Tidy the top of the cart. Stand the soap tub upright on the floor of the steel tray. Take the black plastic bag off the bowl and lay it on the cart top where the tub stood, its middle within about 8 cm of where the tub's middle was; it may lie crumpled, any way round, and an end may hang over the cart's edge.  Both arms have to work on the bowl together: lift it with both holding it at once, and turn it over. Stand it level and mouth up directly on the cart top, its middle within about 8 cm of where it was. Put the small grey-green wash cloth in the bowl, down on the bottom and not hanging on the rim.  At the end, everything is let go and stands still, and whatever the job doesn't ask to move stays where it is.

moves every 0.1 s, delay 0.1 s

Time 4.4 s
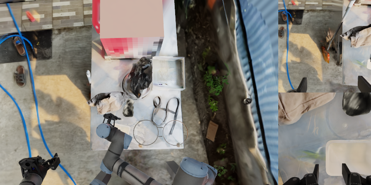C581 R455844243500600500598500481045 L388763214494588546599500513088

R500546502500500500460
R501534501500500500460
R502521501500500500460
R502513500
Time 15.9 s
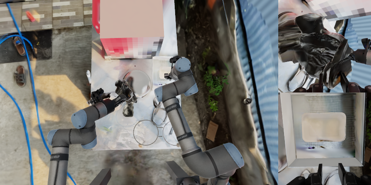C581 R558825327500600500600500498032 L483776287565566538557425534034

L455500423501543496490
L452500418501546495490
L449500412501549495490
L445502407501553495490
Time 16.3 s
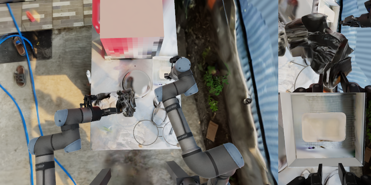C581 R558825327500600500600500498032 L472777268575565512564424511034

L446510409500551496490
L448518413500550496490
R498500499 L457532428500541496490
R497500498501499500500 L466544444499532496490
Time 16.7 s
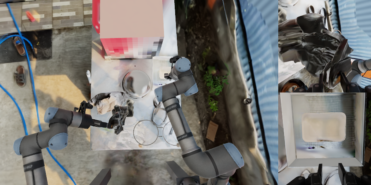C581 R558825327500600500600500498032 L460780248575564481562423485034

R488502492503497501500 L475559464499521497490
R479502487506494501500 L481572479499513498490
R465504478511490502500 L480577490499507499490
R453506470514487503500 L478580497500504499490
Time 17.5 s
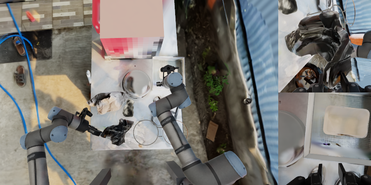C581 R543828317496599515599503512032 L447811237570562464554421471034

R428510453522479505500 L467575504
R428510453522480505500 L469576504
R434514456520481504500 L473577503
R440519460518483504500 L477576503
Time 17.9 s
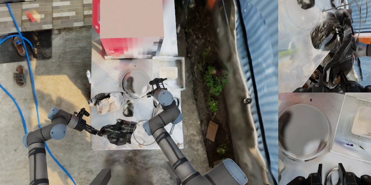C581 R526831306488594531595503530032 L438829238570561464554421471034

R453528469514487503500 L485571503
R464536476510490502500 L492566503
R477541485507494502500 L505555503
R487545490504496501500 L516545503
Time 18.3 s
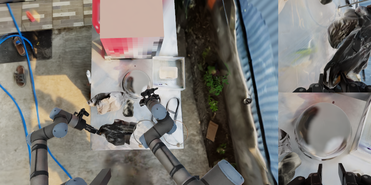C581 R514837298481589541591501541032 L434846239570561464554421471034

R493539495502498500500 L524532503
R497532497 L529522503
R498522499 L526514502
R499514499 L523509502
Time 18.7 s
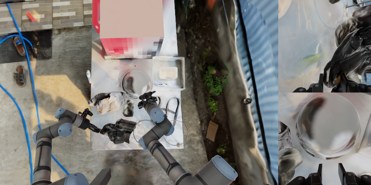C581 R511846297480588542590500543032 L439854240570562464554421471033

R499508500 L516505501
R499504500 L510503500
R499502500 L506502500
L503502499
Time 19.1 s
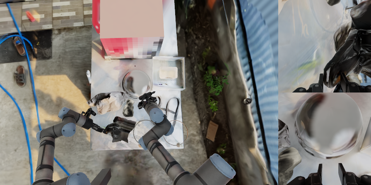C581 R511849297480588542590500543032 L443855241570562464554421471033

L502502499
L501502499
hold
hold
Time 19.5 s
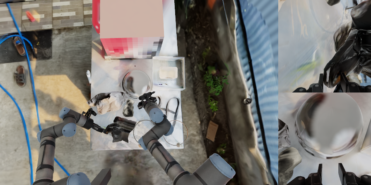C581 R511849297480588542590500543032 L444856241570561464554421471033

hold
hold
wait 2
R498505500500502500500 L500500501500500500529
R496510501500504500500 L500500501500500500529
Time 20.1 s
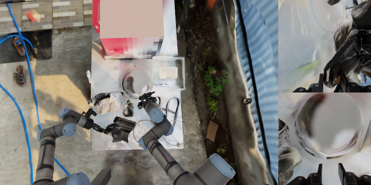C581 R511849297480588542590500543032 L444856240570561464554421471033

R490522502500509500500 L498498501500500500529
R485533504500514500500 L497497502500500500529
R483536509500515501500 L491491505500500500523
R482537513500515501500 L485486508500500501507
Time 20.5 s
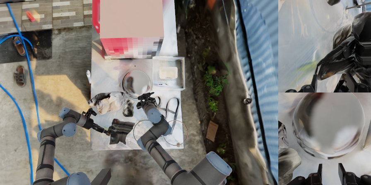C581 R509854297483589543593500537032 L443856241570561463554421471059

R484528520500510501500 L479473513
R487520525500505500500 L475460517
R490512532500499500500 L477443520
R493507537500494500500 L480429522
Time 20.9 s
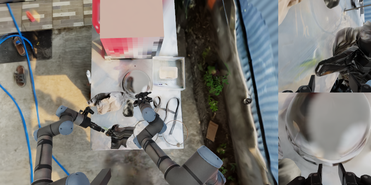C581 R505861301486588545596500529032 L439850243570561463555421472062

R496504542500489500500 L487422525500498500500
R497502546500486500500 L493419529
R496501547500485500500 L502429536500494501491
R494501547500485500500 L508440542500492502491
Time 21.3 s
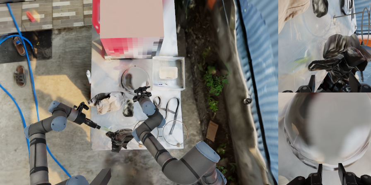C581 R504862310483588544593500536032 L435833249570561464555421472062

R492501543500488500500 L516457550500489504482
R491500539500491500500 L520470556500486505482
R492500530500494500500 L523481561499485505480
R493500522500496500500 L525488565499483505482
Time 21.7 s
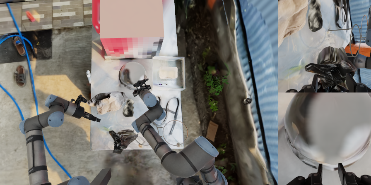C581 R502863321479588541589500546032 L438821261571563470559423477050

R496499512 L526492566499483505480
R499499504 L527493567499483505482
R503495490501503500500 L527494567499483505480
R505490478503506500500 L527494567499483505481
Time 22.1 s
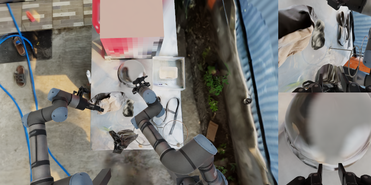C581 R500863324478588541588500548032 L444819277572566479565425487031

R502481464506514499520 L527495567499482505481
R497472455509521499520 L527495567499482505482
R494472457509522499528 L530500563499484505484
R492474462509521499528 L533505560499486504486
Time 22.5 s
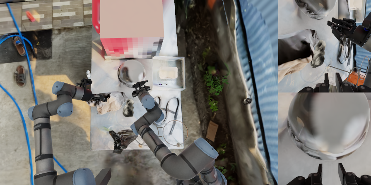C581 R501859317483587546592497539037 L450818293571569489570428498013

R494481474507515499518 L539515553499489503491
R496487484505510500508 L545524547499492502492
R498492491503506500500 L551534540500495501500
R499495496501503500500 L555541536500497501500
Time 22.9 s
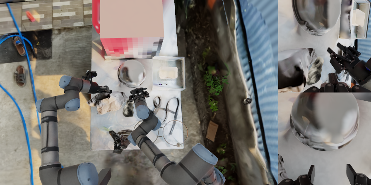C581 R500855310491584553596494526060 L459821306570571496572430505002

R499496498 L558546532
R499497499 L559549530
L555546527
L551543525
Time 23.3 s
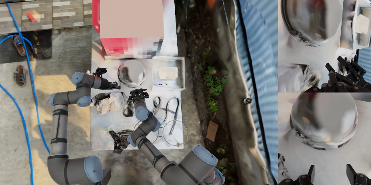C581 R499854309492584554597494524060 L472832314569572497572431507000

L541535520
L533527516
L522518510
L514511506
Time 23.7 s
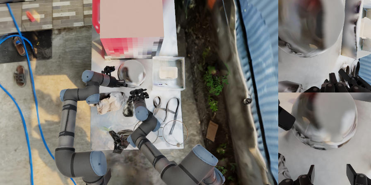C581 R499854309492584554597494524060 L482841319569572497572431507000

L508505503
L504502502
L502501501
hold
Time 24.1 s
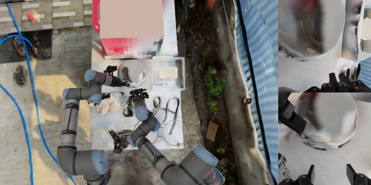C581 R499853309492584554597494524060 L485843321569572497572431507000

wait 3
L501502499
L503505498
L506514496
L509522494
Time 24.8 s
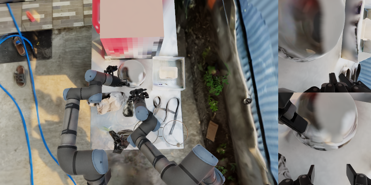C581 R499853309492584554597494524060 L485843321569572497572431507000

L508532494
L507539495
L505541497
L502541499
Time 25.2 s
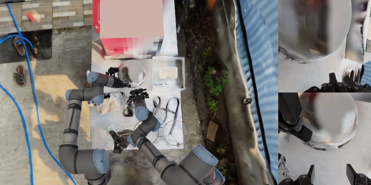C581 R499854309492584554597494524060 L487850320569572497572431507000

L500533502
L499525504
L498515506
L497508508
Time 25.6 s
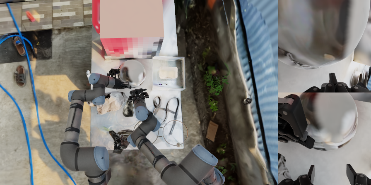C581 R499854309492584554597494524060 L488858320569572497572431507000

L496503509
L495501510
L495500508
L496500507
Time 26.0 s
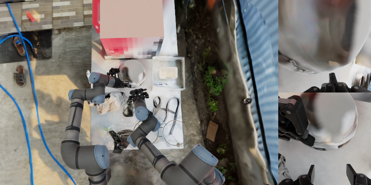C581 R499854309492584554597494524060 L487859322569572497572431507000

L497500505
L497500503
L498500502
L497500502
